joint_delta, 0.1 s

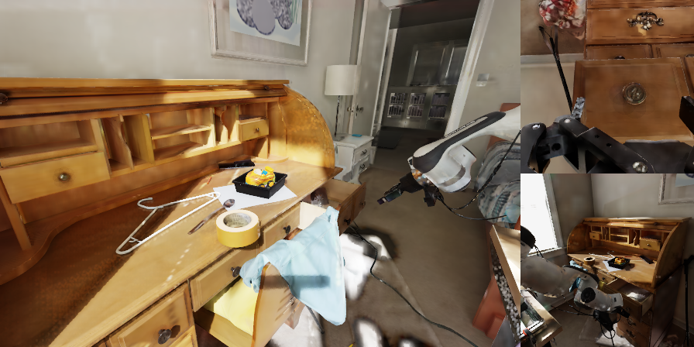R joints -99 74 42 -116 -10 193 -71, 453 -449 108, 67 -7 -74, 12 99 1, 84. Camera 358 609 585, 54 -77 -35, -82 -57 -2

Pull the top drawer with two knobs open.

R481469505449494513497501
